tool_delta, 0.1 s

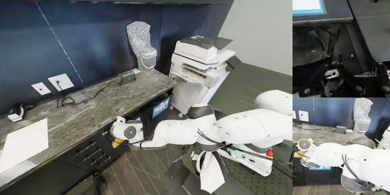R -319 701 354, -68 63 38, -64 -25 -72, 56. Camera 637, 0 70 71, 100 0 0

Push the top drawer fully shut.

R504513494499500498499
